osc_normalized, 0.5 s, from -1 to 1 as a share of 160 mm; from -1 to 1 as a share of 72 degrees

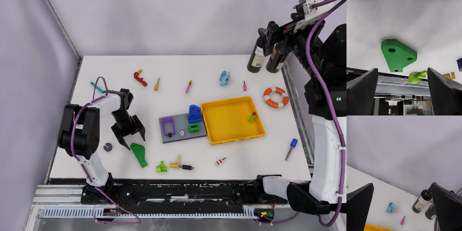R 327 -245 566, 94 34 8, 30 -92 26, 84. L 216 205 42, -22 -15 -96, 54 -84 1, 66. Camera -170 12 970, 49 3 -87, 1 -100 -3

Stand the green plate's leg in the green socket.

[0.000, 0.000, 0.000, 0.000, 0.000, 0.000, -1.00, -0.001, -0.002, -0.003, -0.002, 0.000, 0.002, -0.56]
